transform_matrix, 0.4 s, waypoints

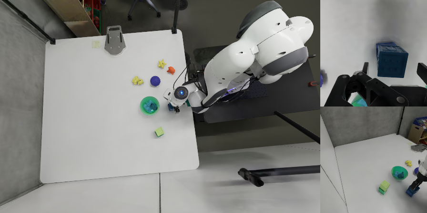R 419 118 120, 0 0 -100, -9 100 0, 88. Camera 543 276 1131, -2 -15 -99, -99 12 0
matrix: -0.996 -0.090 0.003 0.419 -0.090 0.996 -0.002 0.118 -0.003 -0.002 -1.000 0.120; gripper: 0.088

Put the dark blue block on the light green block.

matrix: -0.999 -0.034 -0.003 0.424 -0.034 0.999 -0.003 0.122 0.003 -0.003 -1.000 0.094; gripper: 0.087
